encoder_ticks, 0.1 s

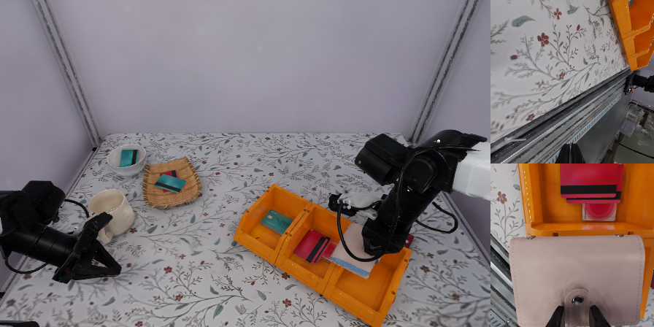R joints 37 80 67 -70 -4 -18, 196 -234 150, 7 13 -99, 82 -57 -1, 20. L joints 0 64 37 -61 49 -6, 154 272 121, 2 -75 -66, 5 -65 75, 0. Camera -165 -3 668, 76 3 -65, 3 -100 -2
2467,2958,2813,1252,2002,1846,20,2044,2775,2471,1353,2604,1983,0

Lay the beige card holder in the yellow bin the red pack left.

2438,2961,2791,1242,2017,1815,13,2044,2775,2471,1353,2604,1983,0
